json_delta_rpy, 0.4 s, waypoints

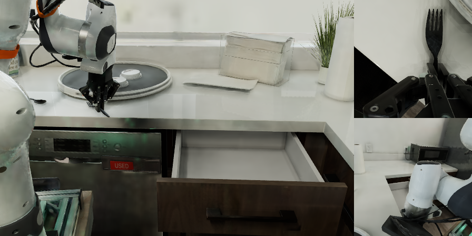R 554 -108 253, 22 13 -97, 51 -86 0, 7. Camera -494 -238 667, 91 -11 -40, -12 -99 0

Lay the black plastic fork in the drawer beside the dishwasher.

{"arm": {"position": {"x": -12.3, "y": -18.7, "z": 30.0}, "rotation": {"roll": 0.2, "pitch": 0.5, "yaw": 1.3}, "grip": 0.00}}
